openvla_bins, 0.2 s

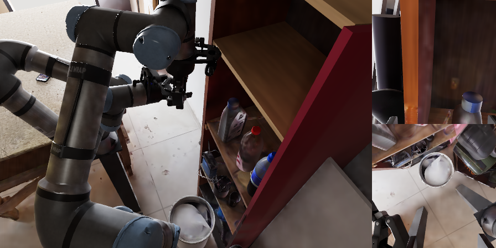R -14 -74 753, 1 61 79, -11 79 -60, 63. L 0 -135 944, 86 -20 47, 47 67 -58, 88. Camera 1194, 0 -60 -80

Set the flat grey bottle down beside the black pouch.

128 128 128 128 128 128 186 126 127 127 128 128 128 254
